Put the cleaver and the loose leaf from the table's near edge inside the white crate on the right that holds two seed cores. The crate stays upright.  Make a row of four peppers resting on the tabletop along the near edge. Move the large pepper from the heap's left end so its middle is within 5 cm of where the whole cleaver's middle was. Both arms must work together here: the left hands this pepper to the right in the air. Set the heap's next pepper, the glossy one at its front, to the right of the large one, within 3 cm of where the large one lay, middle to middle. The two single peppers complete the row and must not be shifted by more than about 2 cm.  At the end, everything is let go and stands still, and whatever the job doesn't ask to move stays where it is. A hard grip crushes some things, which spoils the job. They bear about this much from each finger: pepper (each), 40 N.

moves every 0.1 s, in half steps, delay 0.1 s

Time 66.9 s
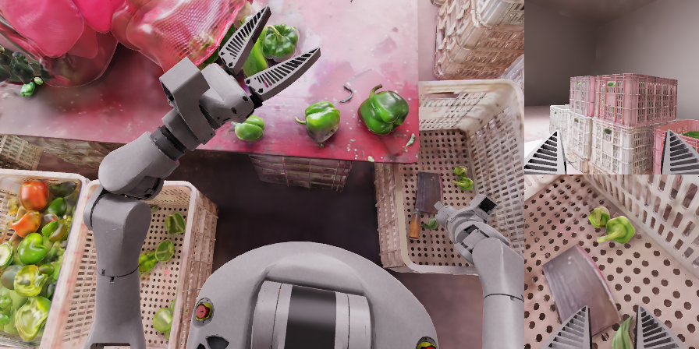C571 R607769294521590538573512433049e555642204 L494605339577488562562495422108e402640208

R495398493501492496500
R493398493503490491500
R493396493504488489500
R491398493504486489500
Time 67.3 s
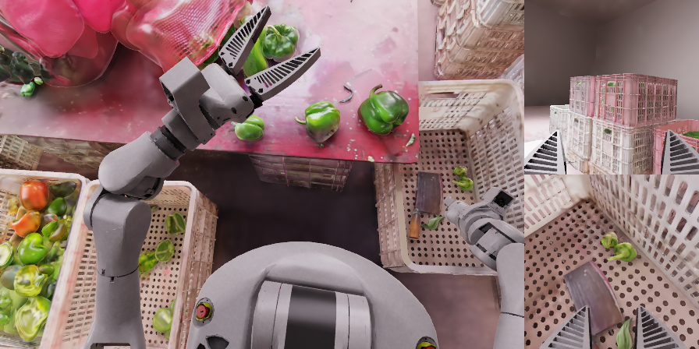C571 R606746294522589541577509437049e553646190 L494605339577488562562495422108e402640208

R493396493504486489500
R495396495504486487500
R497394496506486487500
R495394497506488489500
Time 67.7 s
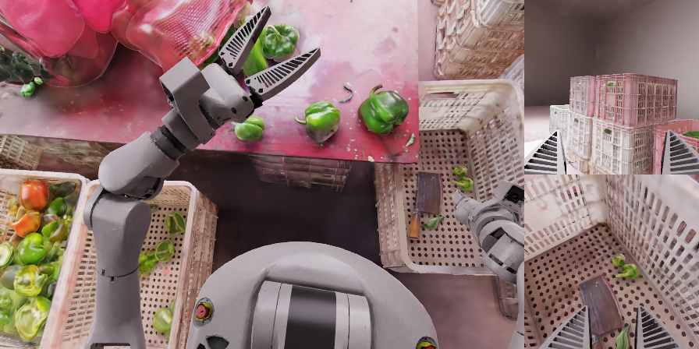C571 R604727294525586545583505444049e553648183 L494605339577488562562495422108e402640208

R499392496504488487500e521500480
R496394499504486487500e526498488
R506436497502490489500
R505480495
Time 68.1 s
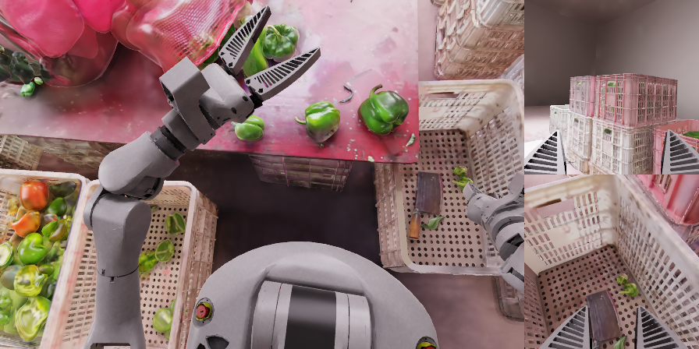C571 R602706294527582551588501453049e555648180 L494605339577488562562495422108e402640208

R505498495
R506498497
R506498497
R506498497
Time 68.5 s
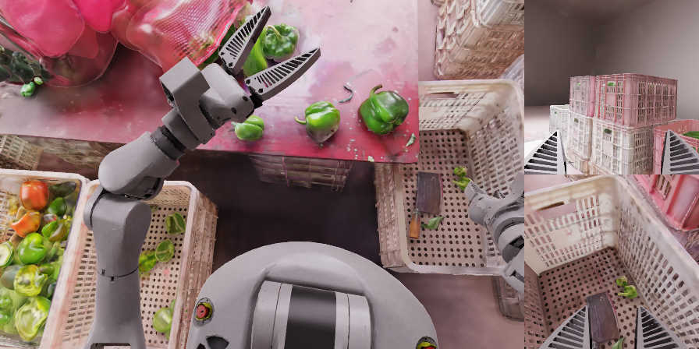C571 R602703294527581552589499454049e556648180 L494605339577488562562495422108e402640208

hold
hold
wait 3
L494514513496494501500e506504499
L475556546485480506500e520510497
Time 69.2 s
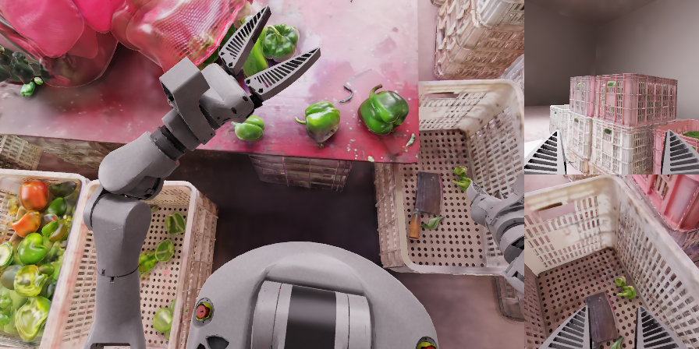C571 R603703293528581552589499454049e556648180 L494606339577489563563495422108e403641208

L448612583471462511500e540518496
L418658596462448516500e558524495
L386692587454438519500e572526493
L365702554451436522500e578522494
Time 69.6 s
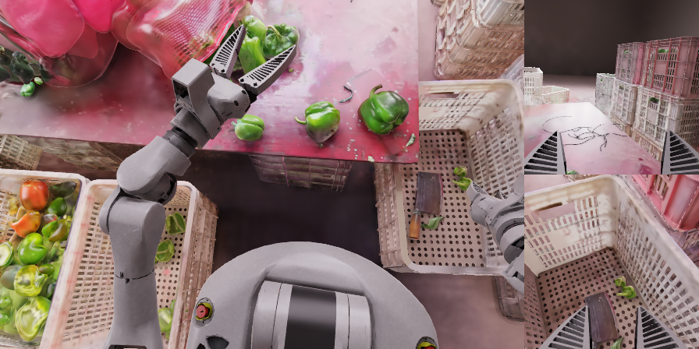C571 R603703293528581552589499454049e556648180 L479632356554511584584489447108e411644206

L359694514451438526500e578518494
L369664480457444525500e570512497
L399622463467458519500e556508497
L438574469478474512500e538504500
